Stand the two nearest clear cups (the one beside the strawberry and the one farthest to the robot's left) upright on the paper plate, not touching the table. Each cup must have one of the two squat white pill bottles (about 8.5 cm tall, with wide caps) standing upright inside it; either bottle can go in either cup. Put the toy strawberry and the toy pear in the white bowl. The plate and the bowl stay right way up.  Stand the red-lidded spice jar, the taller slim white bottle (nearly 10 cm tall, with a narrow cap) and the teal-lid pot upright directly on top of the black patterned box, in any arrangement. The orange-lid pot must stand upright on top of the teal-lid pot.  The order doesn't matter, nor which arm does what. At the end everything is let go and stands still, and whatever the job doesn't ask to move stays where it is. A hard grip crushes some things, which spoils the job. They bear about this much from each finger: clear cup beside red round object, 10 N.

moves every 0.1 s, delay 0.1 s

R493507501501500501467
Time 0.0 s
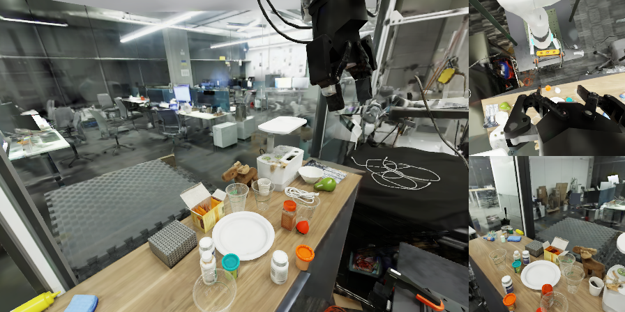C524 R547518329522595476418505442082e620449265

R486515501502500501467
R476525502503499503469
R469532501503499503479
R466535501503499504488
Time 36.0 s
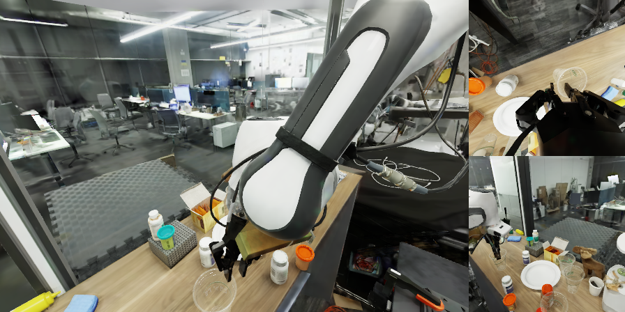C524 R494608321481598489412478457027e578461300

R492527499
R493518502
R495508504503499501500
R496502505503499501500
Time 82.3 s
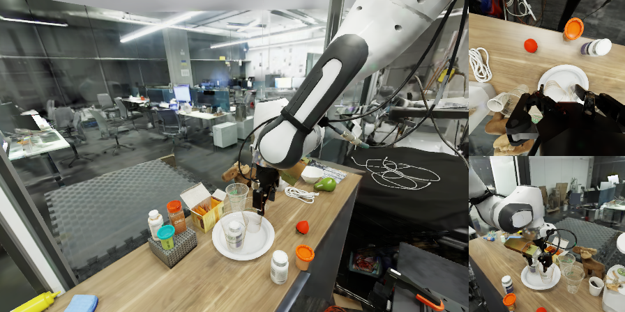C524 R523606375499600503444502417073e585464311

R541500454500505504500
R541502455500505504500
R540503456501505503500
R539505457501505503500
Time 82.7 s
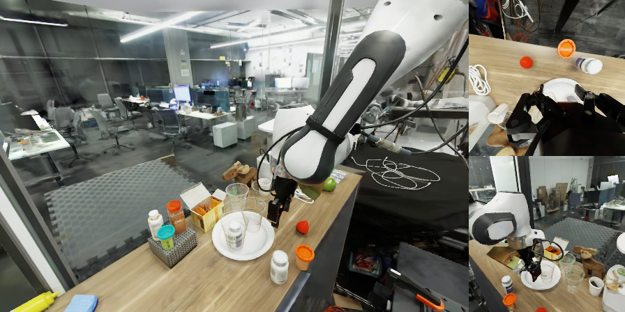C524 R532609364496600504441501419073e589460307

R537506458501505503500
R530502468501504502500
R526504473500504502500
R523504478501503502500
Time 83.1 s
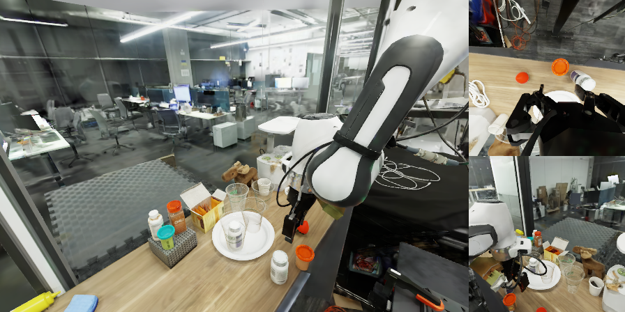C524 R539613355494600505439500421073e590458304

R521505480501503501500
R520505482500503501500
R515506486
R511506489
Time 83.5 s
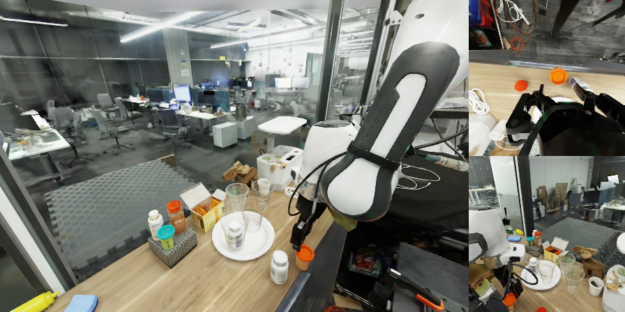C524 R543616351493600505438500422073e590458304

R509507492
R508509493
R507510494501502501500
R506511494
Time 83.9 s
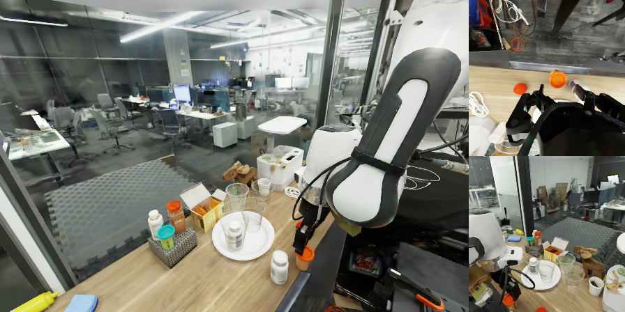C524 R543618350493600506437500422073e589459305

R506509493
R506506494
R506503495
R505500496
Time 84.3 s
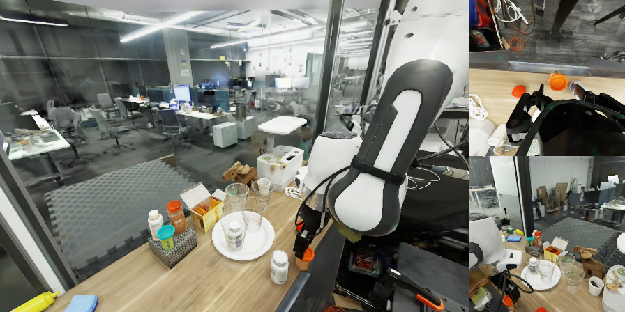C524 R544620349492599506437500423073e588460307

R505499496
R505499496
R505499496
R504498496
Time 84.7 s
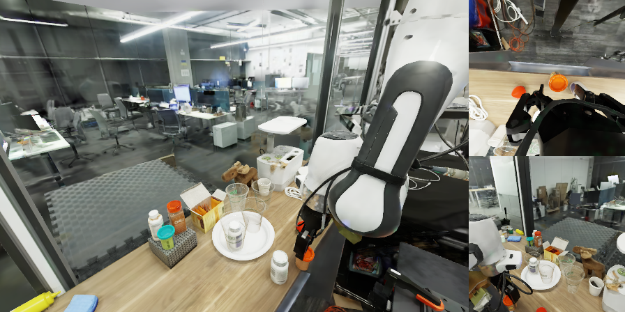C524 R544620349492599506436500423073e587460307

R503498498
R501497499
R501497500
R500497500
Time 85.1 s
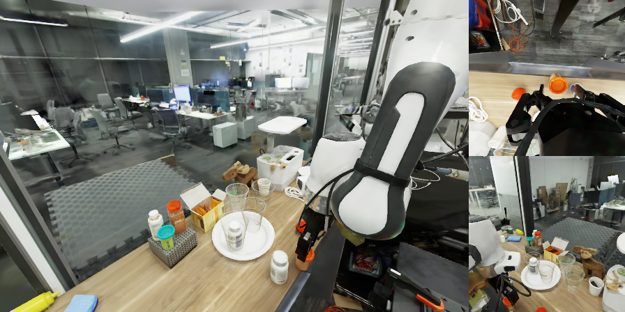C524 R545621348492599506436500423073e588460307

R500497500
R500498500
hold
hold
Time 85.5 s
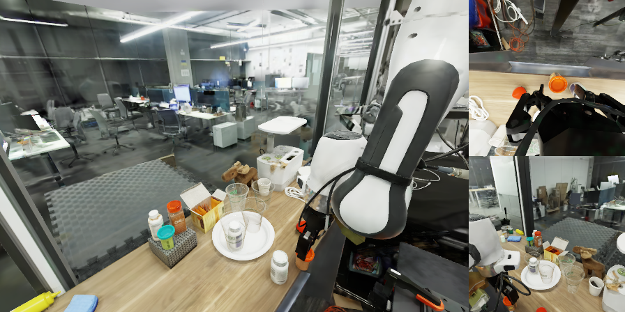C524 R545620348492599507436500423073e588460306

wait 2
R500508500
R499516501
R498522501
R496527502
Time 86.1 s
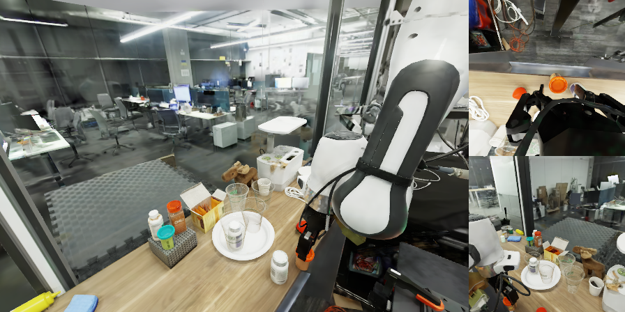C524 R545621348492599507436500423073e587460307

R495524503
R494519505
R494514506
R493510507
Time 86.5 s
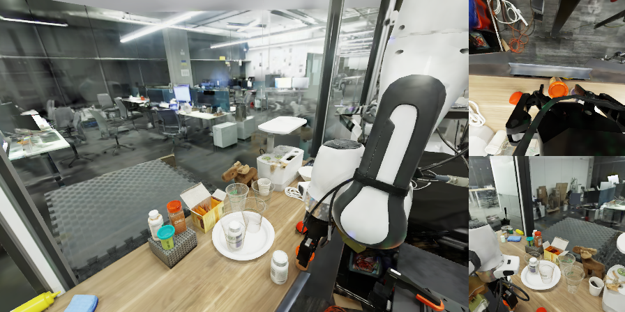C524 R546625347493600506436500423073e584463309

R494508506
R495507505
R497506503500500500460
R498503502500500500460
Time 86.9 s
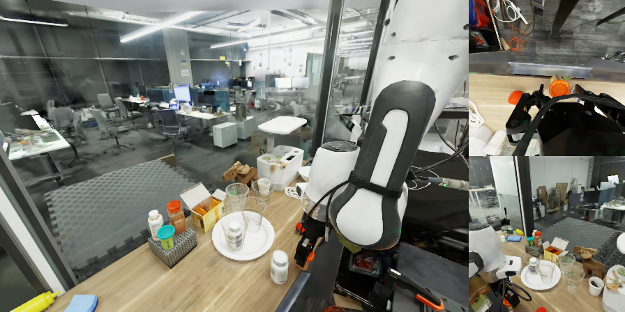C524 R544627348492599506436500423071e583464311

R499501500500500500460
R500499500500500500460
R501498499500500500460
R501498499500500500460
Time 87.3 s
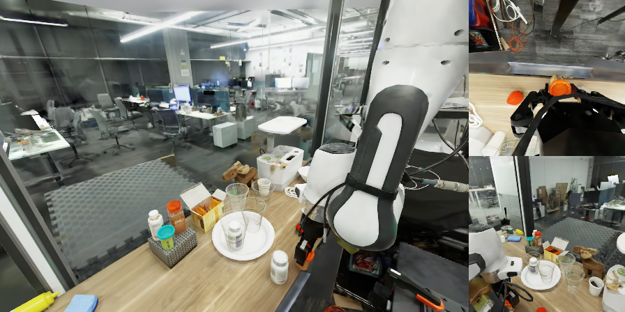C524 R544627349492599506436500423051e582465312

R500489499500500500460
R500480500500500500460
R496462501499501499490
R493446502499502499490
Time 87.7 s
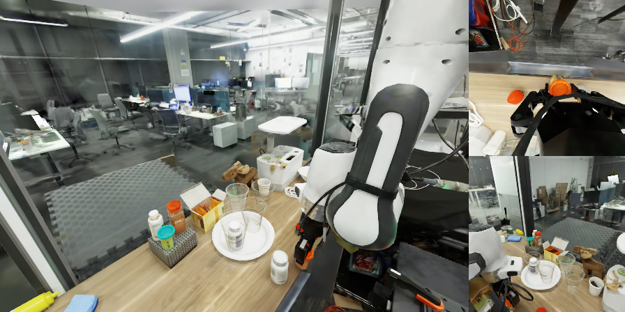C524 R543626349492599507436500423051e583464311

R485435503499504499490
R480429504500505500490
R475436502499506500490
R471446500499506499490
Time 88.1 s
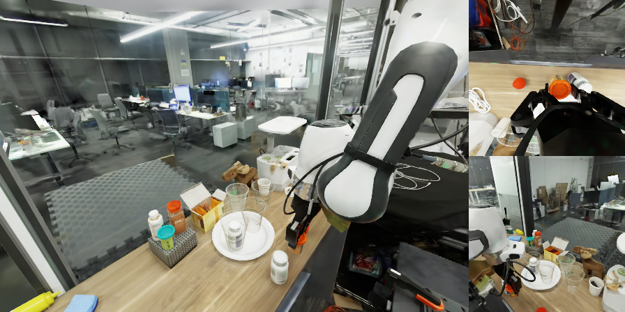C524 R537612352492599507434500425051e589458302

R468457499498506499490
R465466498498506499490
R463472498498506499490
R461476499498506499490
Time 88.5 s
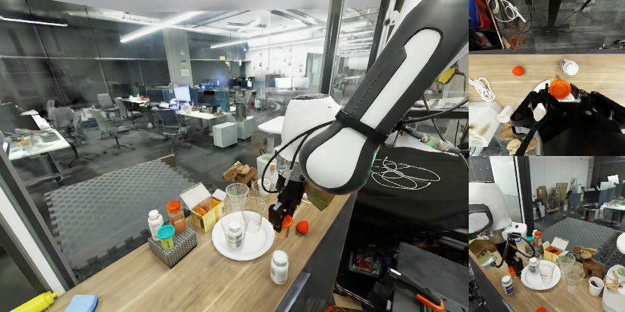C524 R525599354492599508429500429051e592454295

R460479499498505499490
R458481499498505498490
R457485500498505498490
R456488500498506498490
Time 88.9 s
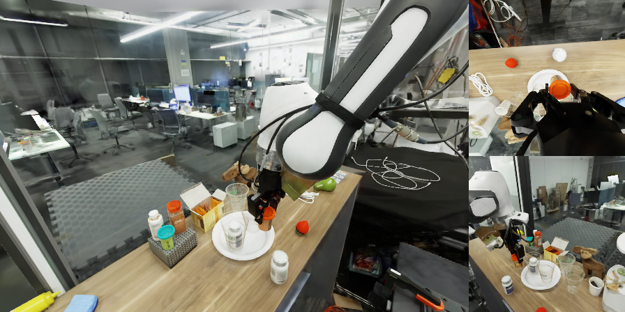C524 R513593355492599509426500433051e590455295

R455490500498506498490
R454491499498506498490
R453492499498505498490
R453492499498505498490
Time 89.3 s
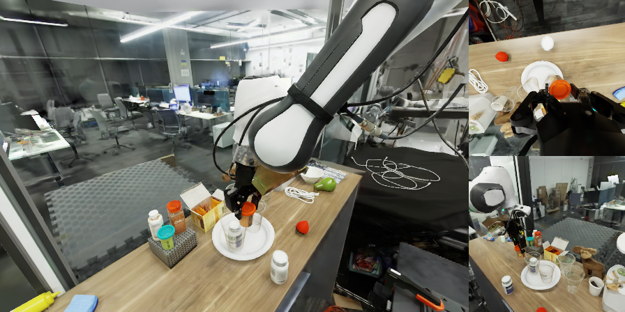C524 R500590356492599509422499438051e584458297

R453493499498505497490
R453494500498506497490
R452494500498506498490
R451495500498506498490
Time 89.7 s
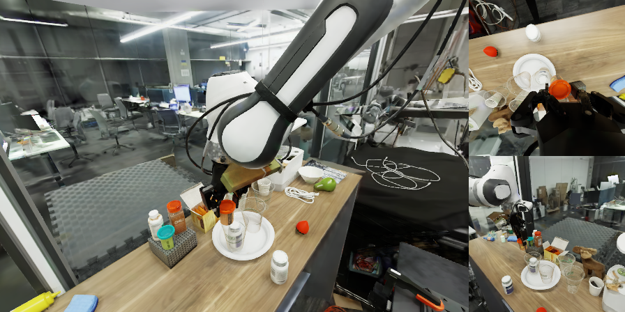C524 R486588356493599509418499443051e578462300

R452496500498505498490
R452497500498505498490
R451498501499505498490
R451498501499505497490
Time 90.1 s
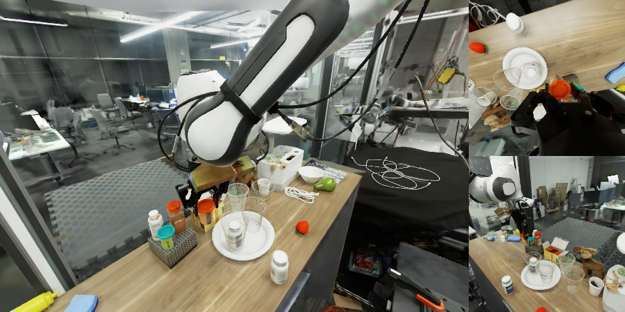C524 R472588356493599509415499447051e570467302

R451499502499505497490
R450500502499505497490
R450503503499504498490
R452505503498504498490
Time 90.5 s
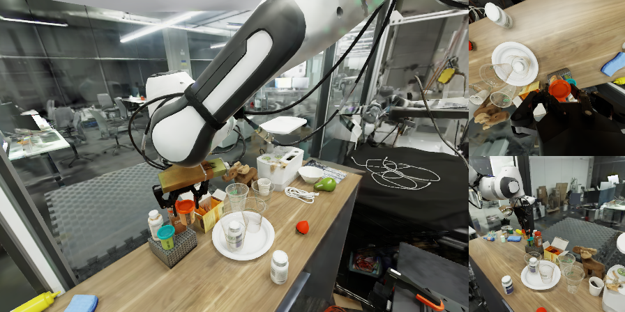C524 R458588357494599510413500451051e562475304

R464505503498503498490
R470508503498503498490
R476510503499502498490
R479510502
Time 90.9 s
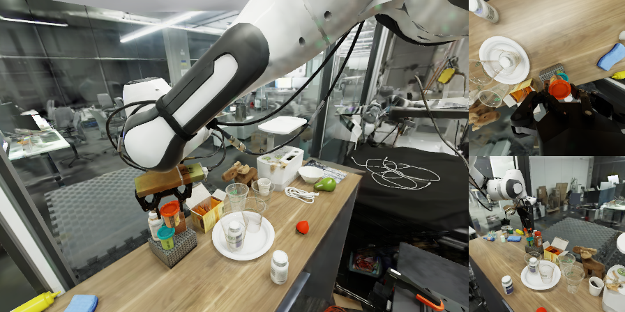C524 R448591358494599510411499454051e555483306

R483508501499501498490
R488508500
R492506500
R495506500
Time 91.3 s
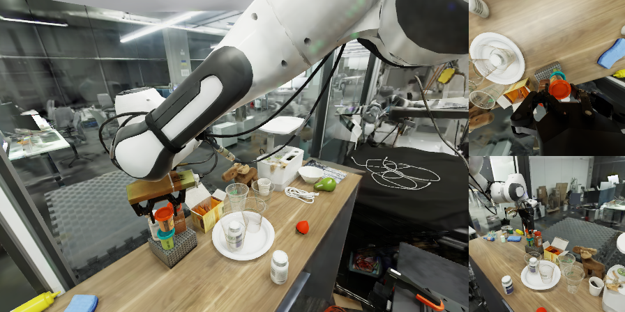C524 R445595358495599510411500455051e551488307

R497505500
R498504500
R498504499
R498504499
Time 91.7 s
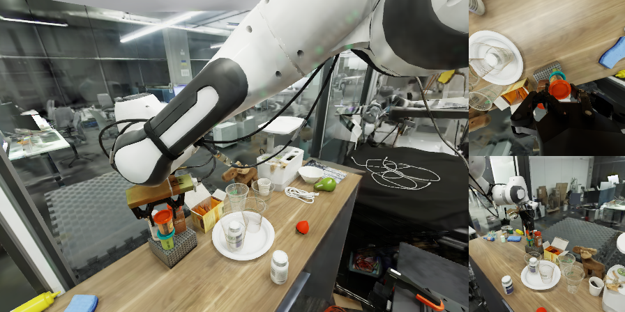C524 R443597359495599510411500455051e550491307

R499504498
R500504498
R500504498
R500504498
